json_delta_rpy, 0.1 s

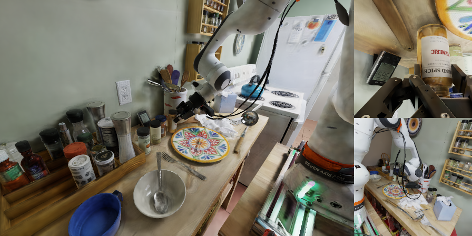R 537 128 84, 36 70 -62, -88 47 3, 46. Camera 88 566 408, 63 -63 -46, -69 -72 4

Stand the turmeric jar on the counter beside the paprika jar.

{"arm": {"rotation": {"roll": -0.1, "pitch": -0.2, "yaw": 0.1}, "grip": 0.07}}
